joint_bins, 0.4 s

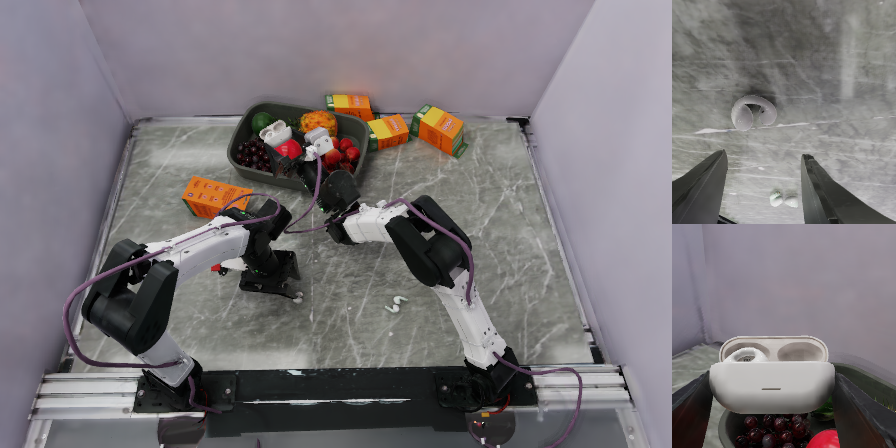R joints 41 135 85 74 3 -2, 488 115 228, 72 56 41, 61 -79 1, 68. L joints -33 93 56 -50 9 -112, 217 98 49, -3 -17 -99, 98 -19 0, 42. Camera -191 15 961, 53 -2 -85, -2 -100 1

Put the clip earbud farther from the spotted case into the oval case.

128 128 128 128 128 128 80 128 128 127 129 128 128 124
